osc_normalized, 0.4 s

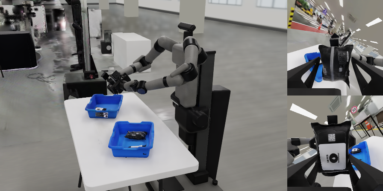R 452 -37 274, -5 96 27, 74 22 -64, 66. L 473 -33 304, 29 -96 2, -79 -22 58, 89. Camera 912 1701 854, -32 -88 -34, -94 34 0

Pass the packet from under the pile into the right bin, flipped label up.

[0.020, -0.072, -0.004, -0.004, 0.000, 0.000, -0.33, -0.022, 0.074, -0.007, 0.005, 0.002, -0.001, -1.00]
